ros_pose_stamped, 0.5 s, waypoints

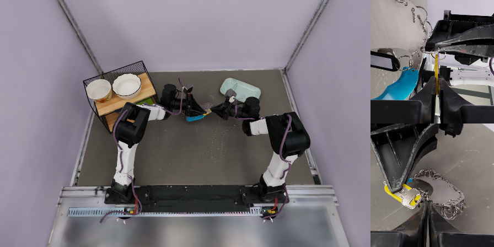R 387 -94 117, 42 90 -8, 90 -43 -2, 2. L 370 -47 122, 2 -99 -16, 2 -16 99, 4. Camera -165 16 960, 49 3 -87, 0 -100 -3
right_pose: {position: {x: 0.3871, y: -0.0937, z: 0.1167}, orientation: {x: -0.626, y: -0.387, z: -0.568, w: 0.369}}
right_gripper: {position: 0.0021}
left_pose: {position: {x: 0.3696, y: -0.0474, z: 0.1225}, orientation: {x: 0.762, y: 0.011, z: 0.001, w: 0.647}}
left_gripper: {position: 0.0039}

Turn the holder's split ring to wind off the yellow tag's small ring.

right_pose: {position: {x: 0.3923, y: -0.0959, z: 0.1163}, orientation: {x: -0.629, y: -0.383, z: -0.570, w: 0.364}}
right_gripper: {position: 0.0000}
left_pose: {position: {x: 0.3692, y: -0.0447, z: 0.1252}, orientation: {x: 0.762, y: 0.007, z: -0.005, w: 0.648}}
left_gripper: {position: 0.0001}
